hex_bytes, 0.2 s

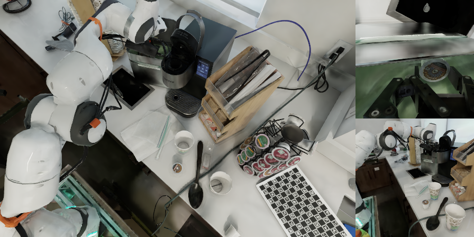R -172 692 717, -20 96 19, -94 -25 25, 50. Camera 1166, 0 89 45, 100 0 0

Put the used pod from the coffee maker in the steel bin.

8277BC9197FF82D800E23
